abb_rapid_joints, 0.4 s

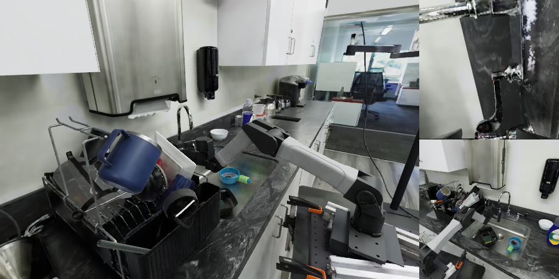R joints -4 163 115 43 -7 99, 721 8 235, 99 5 -9, -10 16 -98, 74. Camera 97 573 620, 53 -77 -35, -82 -57 -1
MoveAbsJ [-4.5,163.3,115.3,42.9,-7.2,98.5], vmax, fine, tool0;
g_MoveTo 73.8;

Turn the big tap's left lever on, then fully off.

MoveAbsJ [-4.0,163.8,115.5,43.0,-6.7,98.6], vmax, fine, tool0;
g_MoveTo 74.0;
